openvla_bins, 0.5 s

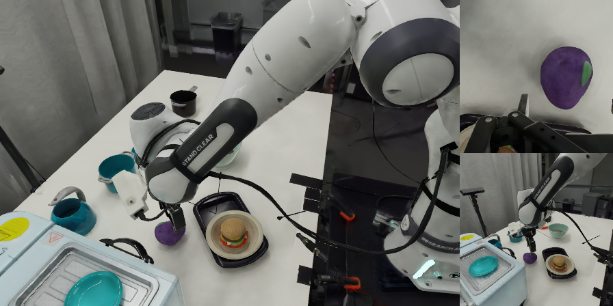R -158 178 807, 1 76 65, -54 -54 64, 88. Camera 751, 0 -76 -65

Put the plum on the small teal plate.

127 129 129 128 128 128 255
